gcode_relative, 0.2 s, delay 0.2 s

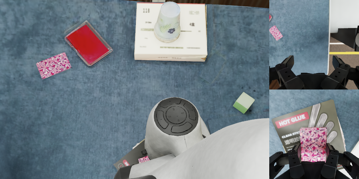R 346 -120 28, 0 0 -100, -89 -46 0, 54. L 336 243 320, 3 0 -100, -100 3 -3, 85. Camera 163 -74 845, 41 4 -91, 10 -100 0

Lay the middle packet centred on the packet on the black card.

T1 G91 G1 X-0.6 Y1.1 Z0.0 A0.0 B0.0 C0.0 S19.3
